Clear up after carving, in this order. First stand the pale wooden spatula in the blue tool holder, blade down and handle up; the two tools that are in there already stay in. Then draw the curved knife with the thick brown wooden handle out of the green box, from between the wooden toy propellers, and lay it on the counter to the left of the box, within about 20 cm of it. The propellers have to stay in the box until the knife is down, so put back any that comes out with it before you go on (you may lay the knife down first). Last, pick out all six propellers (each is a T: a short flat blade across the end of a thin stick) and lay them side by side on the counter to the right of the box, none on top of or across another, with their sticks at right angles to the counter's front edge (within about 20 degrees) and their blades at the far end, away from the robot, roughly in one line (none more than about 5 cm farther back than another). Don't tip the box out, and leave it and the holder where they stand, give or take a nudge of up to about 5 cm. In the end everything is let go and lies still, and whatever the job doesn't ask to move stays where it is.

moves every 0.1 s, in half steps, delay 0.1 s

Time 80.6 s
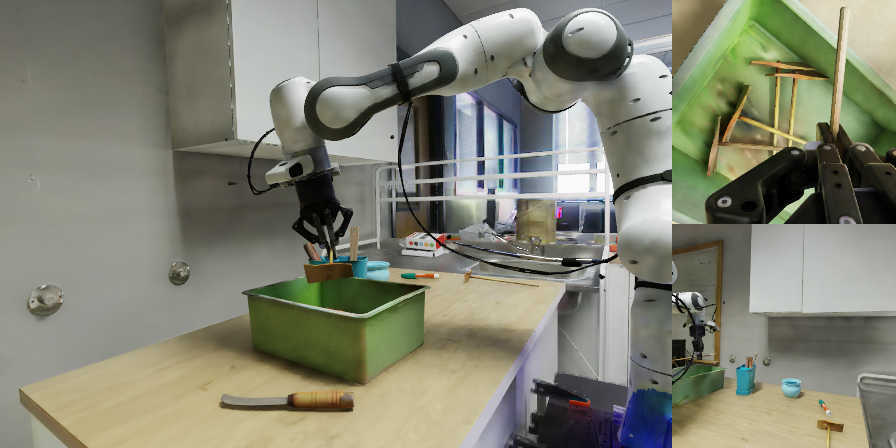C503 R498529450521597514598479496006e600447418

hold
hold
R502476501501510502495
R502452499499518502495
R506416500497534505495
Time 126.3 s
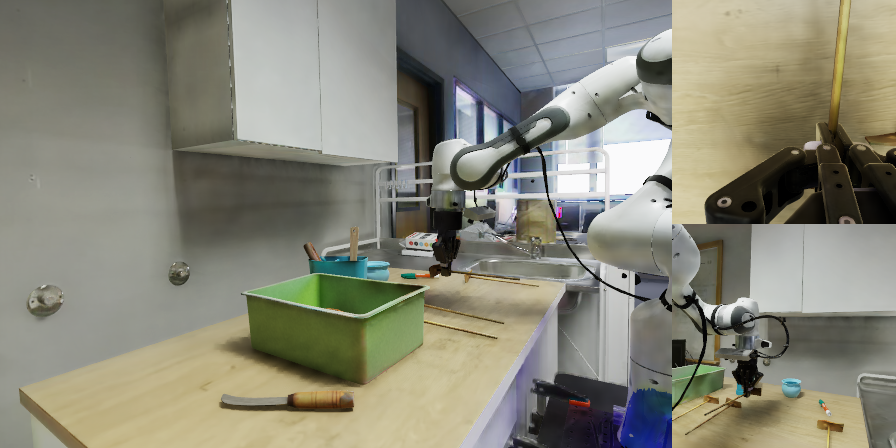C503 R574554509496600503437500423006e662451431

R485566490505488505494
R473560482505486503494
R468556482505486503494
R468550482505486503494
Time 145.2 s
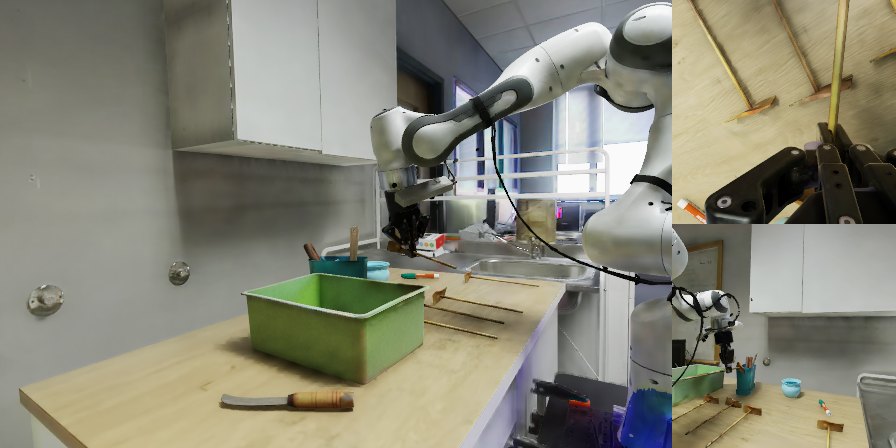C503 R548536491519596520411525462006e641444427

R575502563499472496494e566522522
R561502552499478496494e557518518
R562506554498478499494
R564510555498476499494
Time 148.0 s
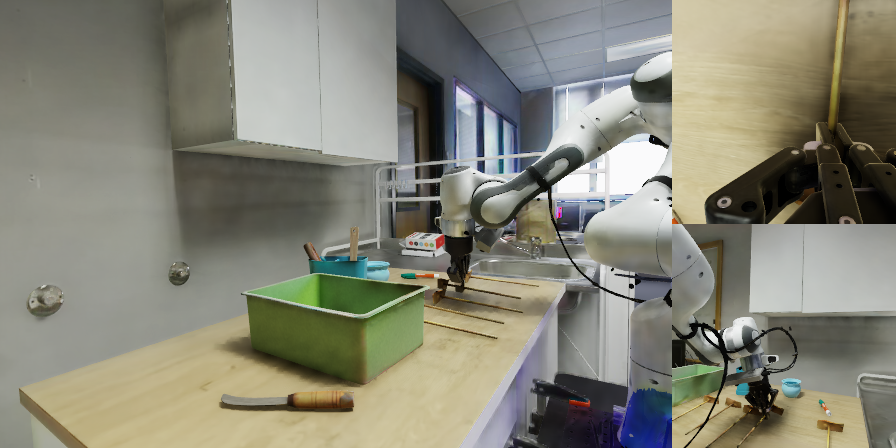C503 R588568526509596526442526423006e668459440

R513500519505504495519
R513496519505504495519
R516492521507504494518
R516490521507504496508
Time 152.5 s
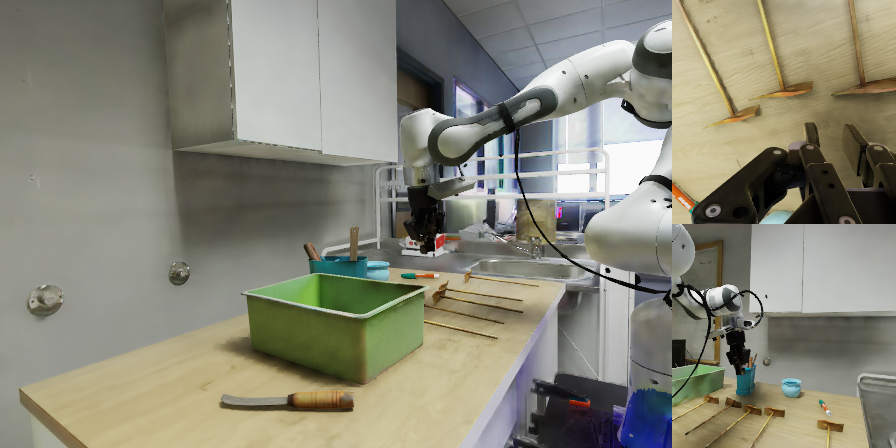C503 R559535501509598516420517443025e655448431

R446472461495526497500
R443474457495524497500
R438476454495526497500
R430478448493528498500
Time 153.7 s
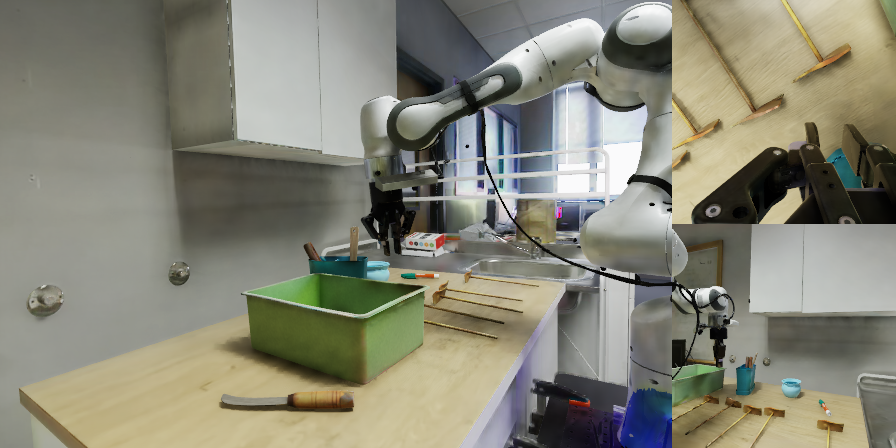C503 R532532478508600506406509468025e634443426

R432490469499524502500
R429490467501522502500
R424490462501522502500e418492441
R416492456501524504500e406494417
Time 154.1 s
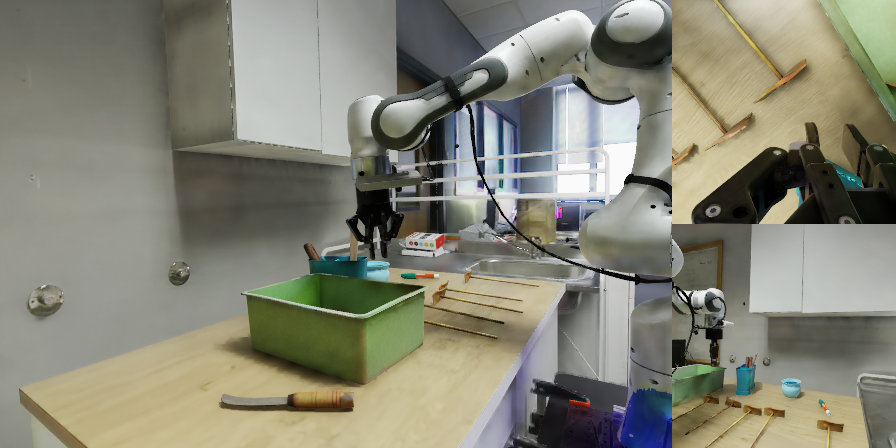C503 R523533470506600502403506477025e626441421

R429488465502520501500
R429490467507520502500
R425492466507520502500e386510359
R417496460507520502500e384520361
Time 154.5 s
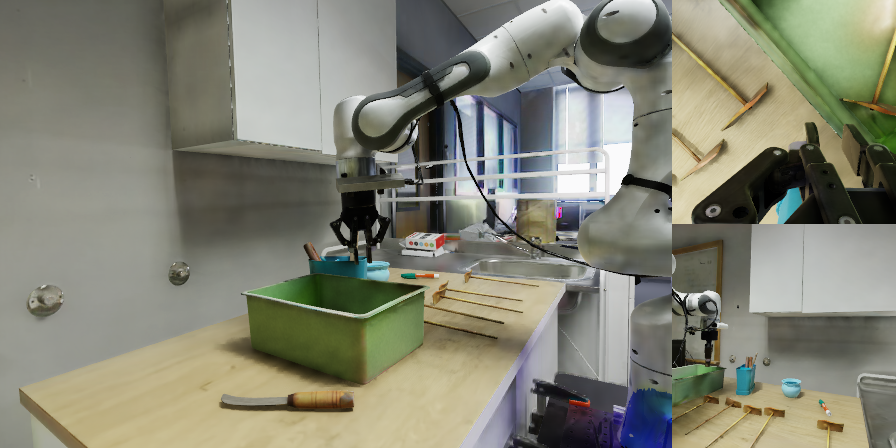C503 R513535462504600498401503487025e616441412

R431494473509514502500
R429500473511514501500
R425506468507516502500
R419508459503520505500
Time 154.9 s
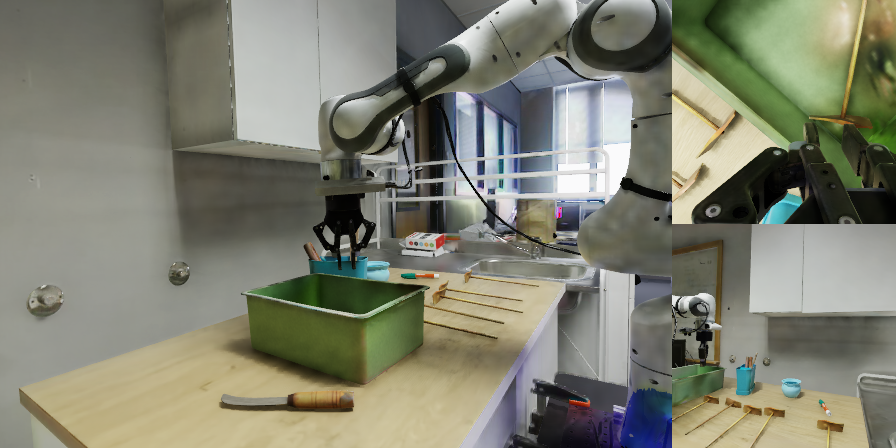C503 R504536455502600499400502496025e605442399

R432504469503518503500
R447526481505512503500
R461550492505508503500
R468570496502506501500e441534456
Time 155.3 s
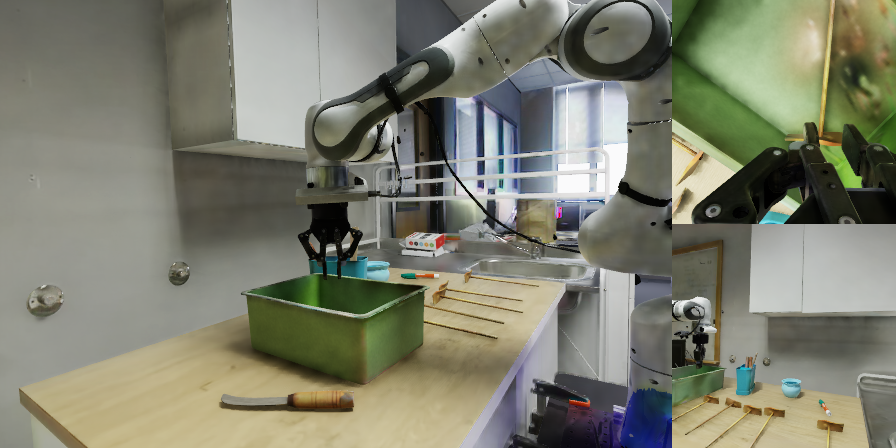C503 R497540450501600500400501502025e598446392

R477560498e451530463
R482568501
R480572501
R481574499
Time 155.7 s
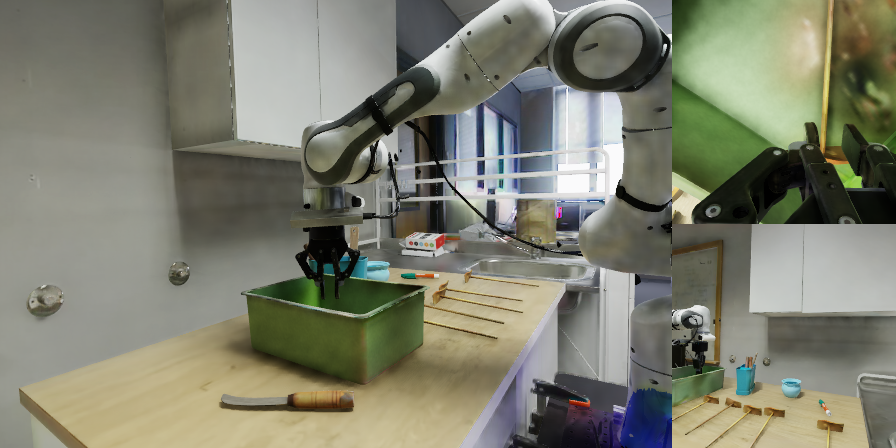C503 R496551449502600500400502506025e592449388

R482568501
R481556499
R479544499500496506500
R479532497500496506500
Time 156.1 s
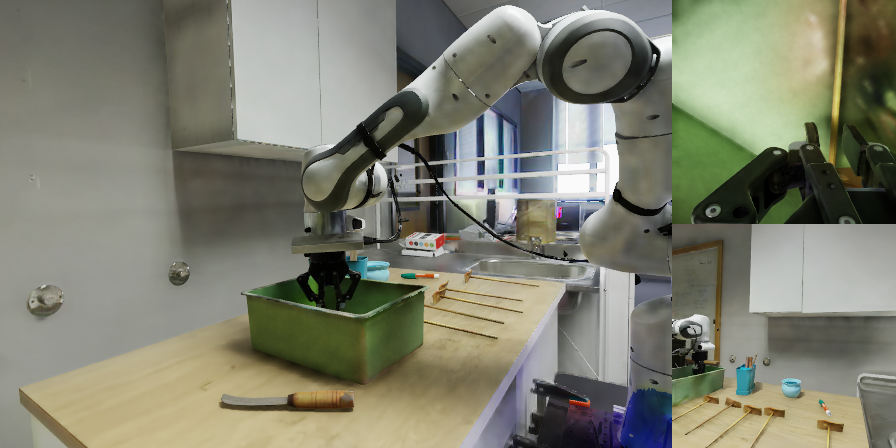C503 R496563450503600501400503506025e587452386

R478524495500496506500e477520483
R478518495497496505500e479518485
R478514494499496504500
R478514495499496504500
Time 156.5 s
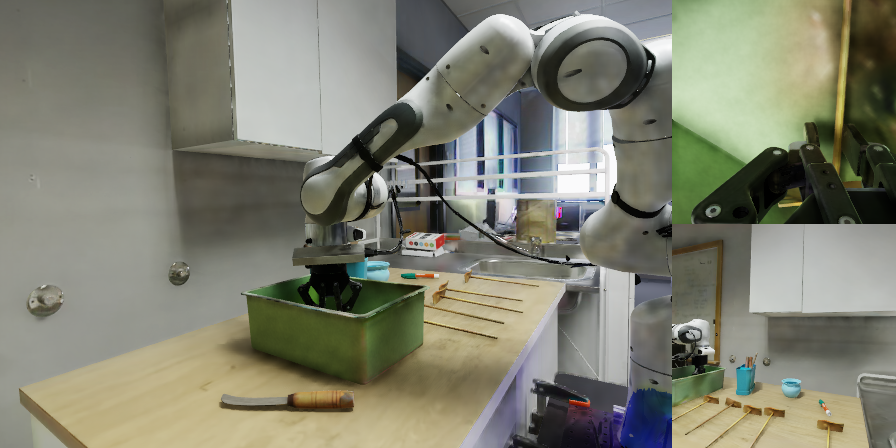C503 R496568450502600501400502506025e584454385

R476514496499496504500
R476514496500496506500
R478508495500496506500
R478502495498496507500
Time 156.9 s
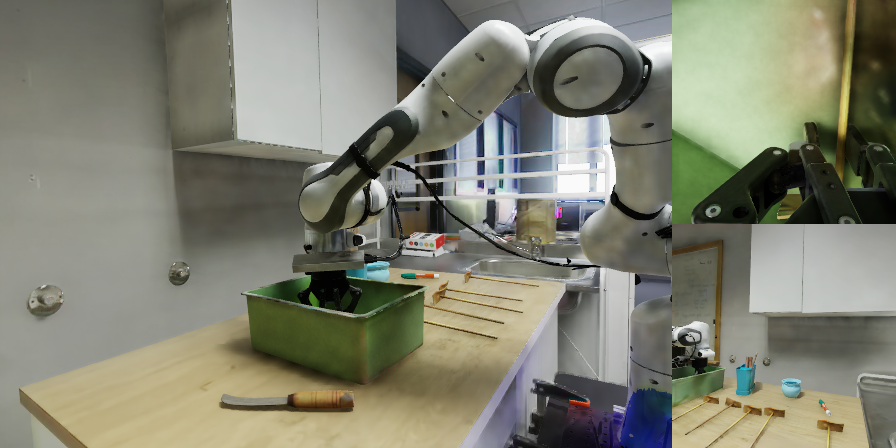C503 R496570450503600501400503506025e583456384

R480498493497496505500
R480498493497496505500
R480498493499496504500
R480498493499496504500
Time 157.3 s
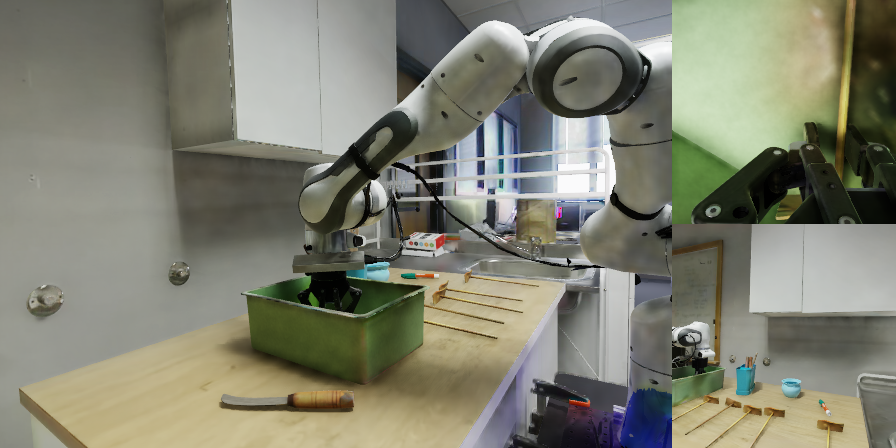C503 R496571450502600501400502506025e582456384

R482498494
R484498496
R487498497
R492498500
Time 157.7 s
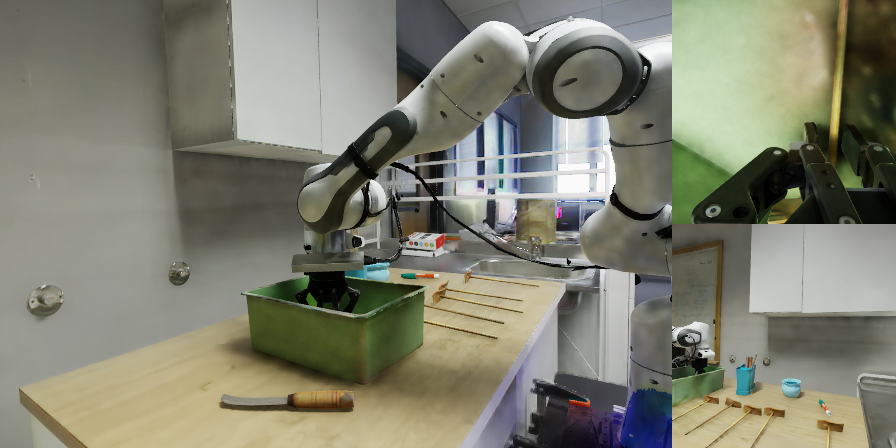C503 R494571449500600500400500505025e582456384

R494498502
hold
hold
hold
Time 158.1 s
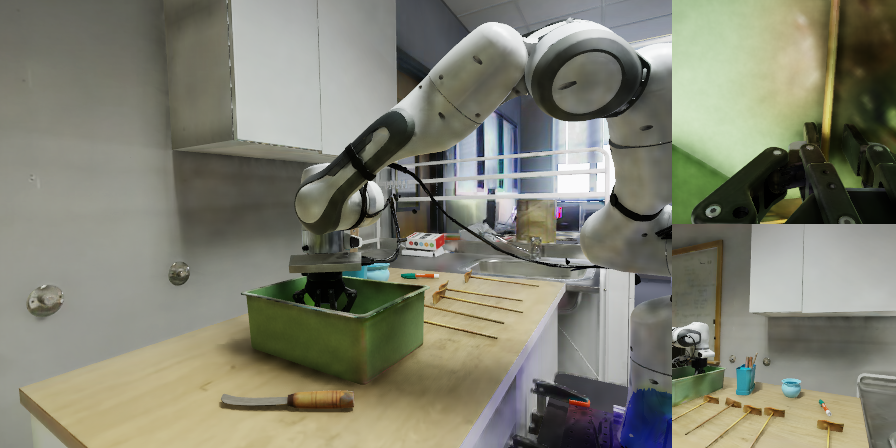C503 R493571449500600501400500504025e582457383

hold
R504498501
R504498501
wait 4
R501498498
R501498498
R501498498498500501475
R501498498498500501475
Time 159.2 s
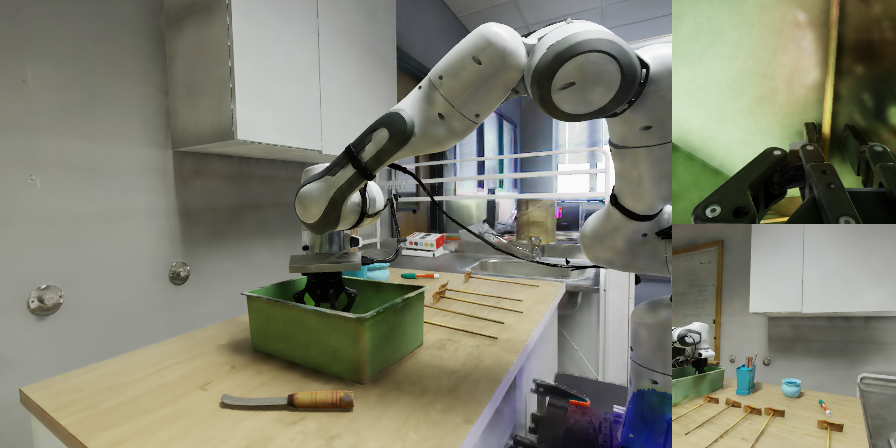C503 R493571450500600501400500504024e581457383

R501498498498500501478
R501498496498500501489
R501498496498500501495
R501498496498500501495
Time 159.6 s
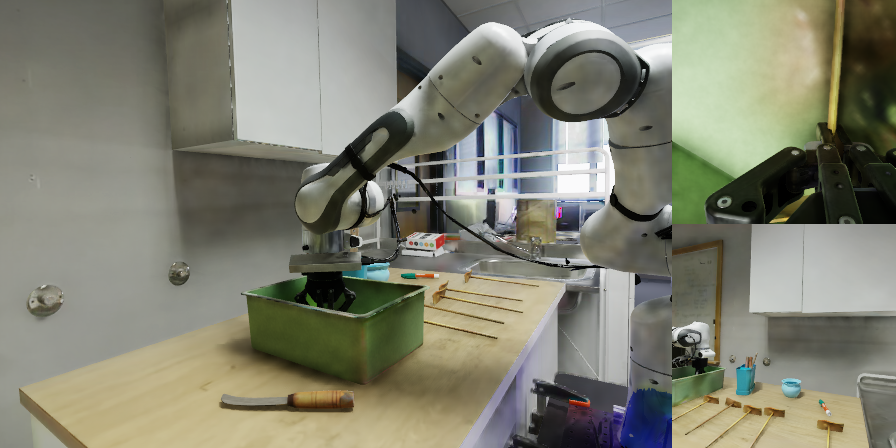C503 R493571450500600501400500504006e581457383

R501498496498500501495
R501498496
R501498496
R501498498
hold
R504480499
R505464503
R503434503
R502408506
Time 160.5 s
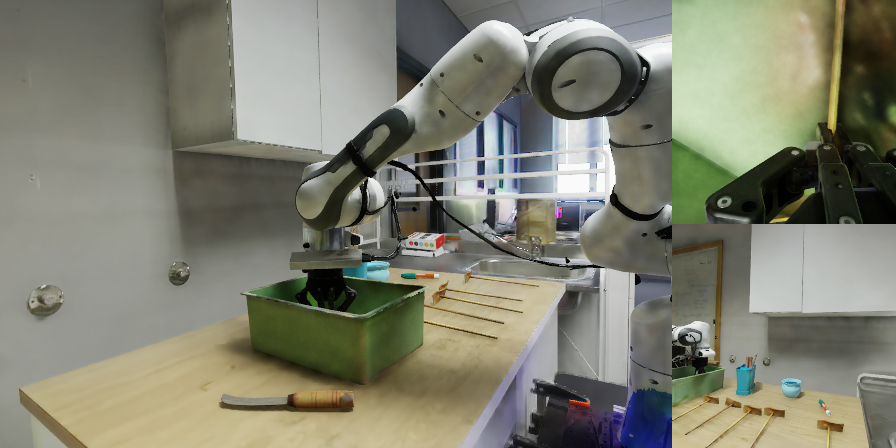C503 R494569449500600499400500505006e583456384

R502380506
R503360503
R503350503506504498495e551466505
R503348503506504498495e547472504
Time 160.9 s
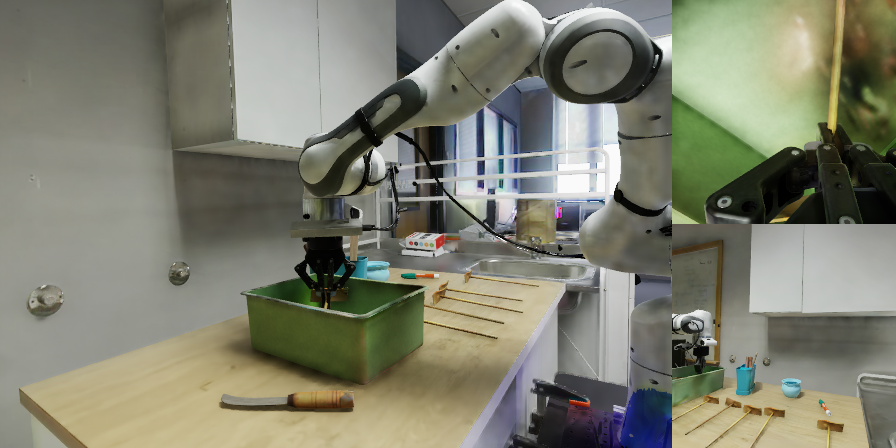C503 R494552450499600498400499503006e589452386

R503394503507504496495
R503440505507504496495
R504480507509506495495
R506496509511506495495
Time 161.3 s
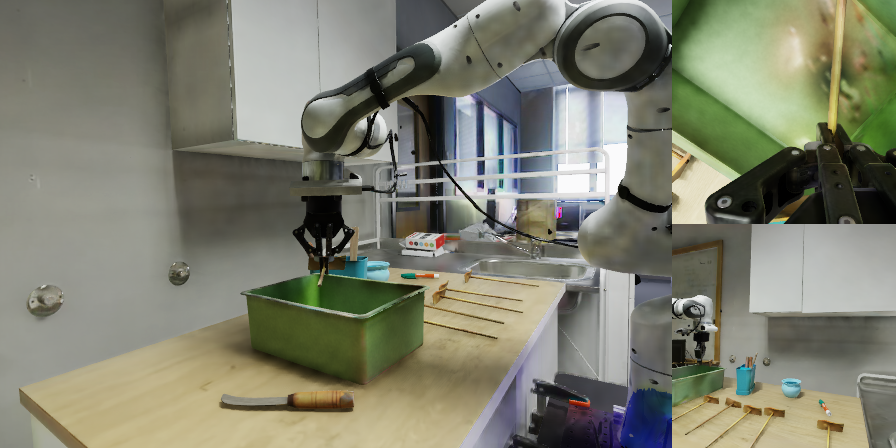C503 R493537449498600496400498502006e594448387

R507498511511506495495
R505500511511506495495
R505500509507506496495
R502500508505504497495
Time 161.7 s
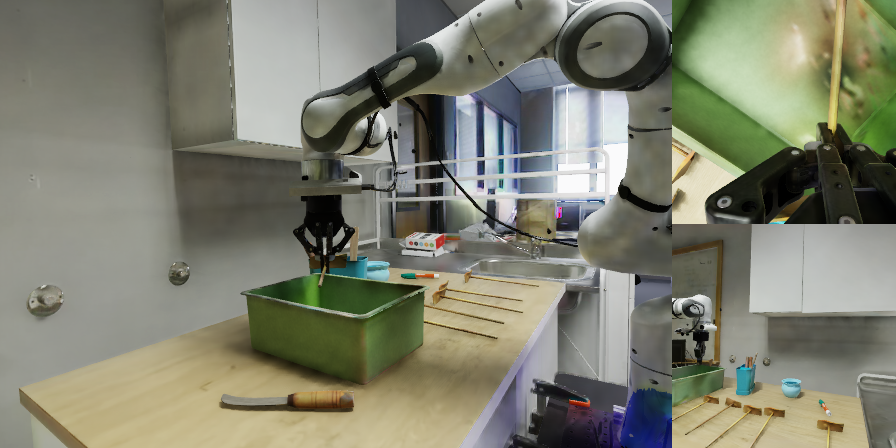C503 R494536449499600498400499503006e594448386

R500502508
R500502506
R497500505
R497500503
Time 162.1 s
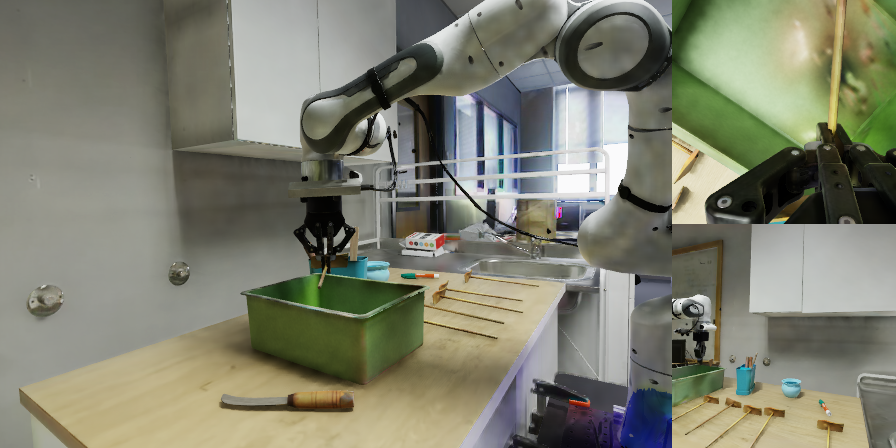C503 R494536450500600500400500505006e594448386

R497498503
R496498501
R496498501
hold
